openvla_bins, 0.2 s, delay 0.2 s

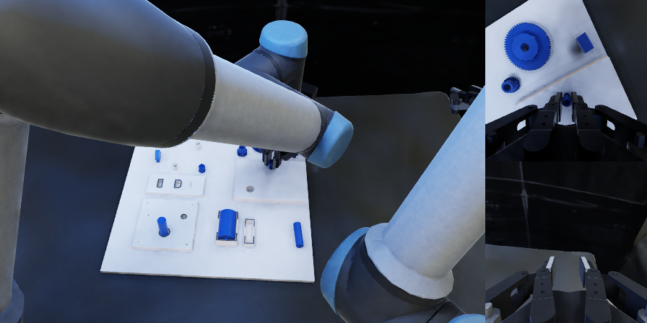R 448 -137 859, -5 -38 92, 99 -12 0, 30. L 62 -6 894, -2 66 75, 86 39 -32, 11. Camera 717, 2 -66 -75

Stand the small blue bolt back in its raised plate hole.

128 128 128 128 128 128 91 128 129 129 128 128 128 8
